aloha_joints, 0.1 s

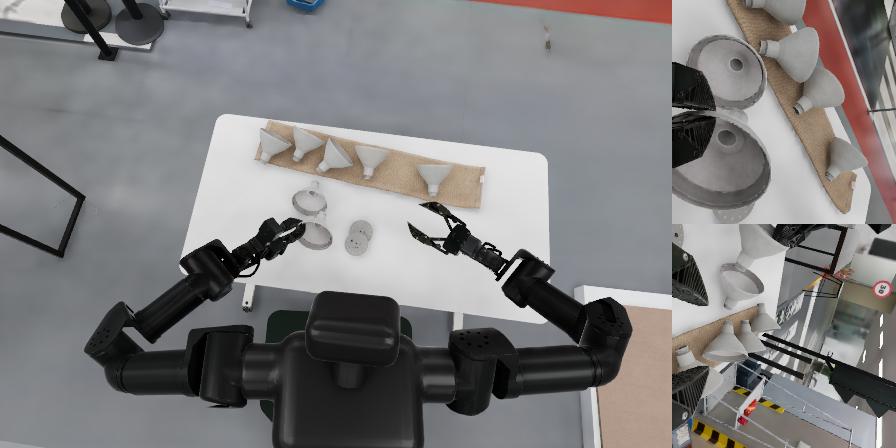R joints -41 -82 84 -105 -38 -38 4, 426 -195 213, 59 79 -17, 78 -52 34, 57. L joints 2 65 -25 -131 44 29 -2, 413 131 127, 58 -59 -56, -75 -66 -9, 5. Camera 13 33 1354, 31 -1 -95, 2 -100 1
[0.030, 1.133, -0.433, -2.282, 0.768, 0.498, -0.027, 0.05, -0.723, -1.430, 1.459, -1.826, -0.660, -0.665, 0.075, 0.59]

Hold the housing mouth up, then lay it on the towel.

[-0.252, 1.030, -0.421, -2.287, 1.027, 0.834, -0.150, 0.00, -0.721, -1.358, 1.458, -1.745, -0.528, -0.792, 0.134, 0.65]
